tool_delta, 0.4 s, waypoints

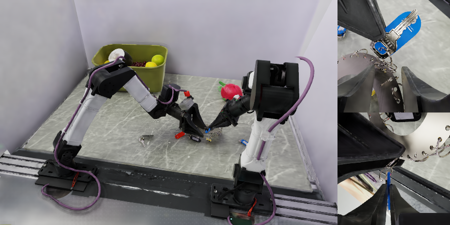R 167 598 667, -67 73 16, 62 66 -43, 4. L 136 633 674, 81 9 -58, -59 16 -79, 30. Camera 705, 0 62 78, 100 0 0

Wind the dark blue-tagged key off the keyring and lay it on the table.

R500500500500500500496 L503499500499501501499
